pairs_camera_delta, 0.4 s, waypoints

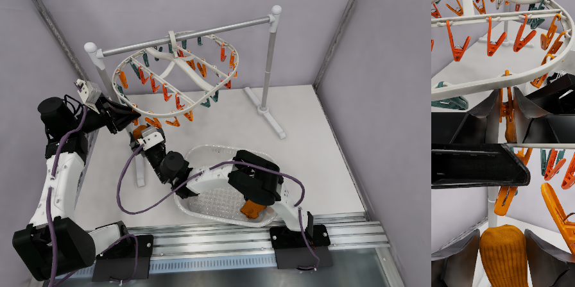R -247 -42 764, -54 -82 16, 82 -49 29, 52. L -251 -98 711, 83 -47 31, 56 66 -50, 15. Camera 881, -3 -56 -83

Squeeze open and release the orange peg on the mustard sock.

R: position x=+2 y=-2 z=-3 rotation rx=+0.6 ry=-0.3 rz=-0.1 grip=-39 | L: position x=+0 y=+0 z=+0 rotation rx=-0.1 ry=+0.2 rz=+0.0 grip=-15
